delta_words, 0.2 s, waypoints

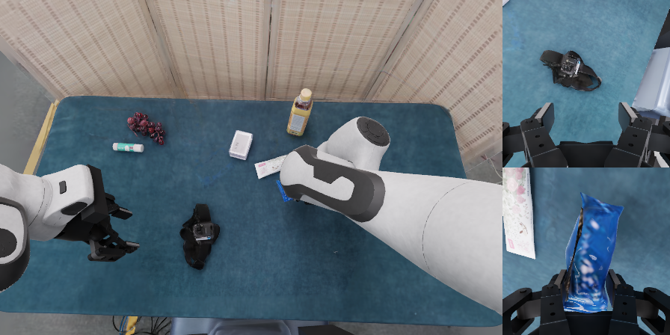R 118 768 251, -31 95 -3, 48 13 -87, 39. L -249 586 106, 38 92 -1, 40 -17 -90, 65. Camera 880, 0 92 38, 100 0 0

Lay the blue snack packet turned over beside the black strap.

R left 17 up 15 near 12 tipaway 4 ccw 9 tipleft 10 L right 19 down 13 away 15 tipnear 3 ccw 9 tipright 9 close 1
